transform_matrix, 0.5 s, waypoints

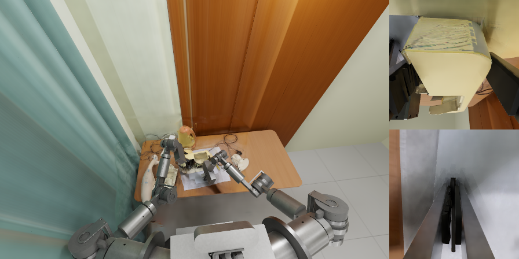R 483 -40 21, -4 20 -98, 98 21 0, 4. L 626 91 162, 7 -50 -86, 99 14 0, 55. Camera -58 69 1350, 63 -4 -77, -10 -99 -3
right matrix: -0.204 0.978 -0.039 0.483 0.957 0.208 0.202 -0.040 0.206 0.004 -0.979 0.021; gripper: 0.004
left matrix: -0.124 0.990 0.074 0.626 0.855 0.144 -0.498 0.091 -0.503 0.001 -0.864 0.162; gripper: 0.055

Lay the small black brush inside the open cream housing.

right matrix: -0.210 0.977 -0.022 0.487 0.957 0.210 0.201 -0.039 0.201 0.021 -0.979 0.050; gripper: 0.000
left matrix: -0.123 0.990 0.072 0.625 0.855 0.143 -0.499 0.091 -0.504 0.000 -0.864 0.162; gripper: 0.045
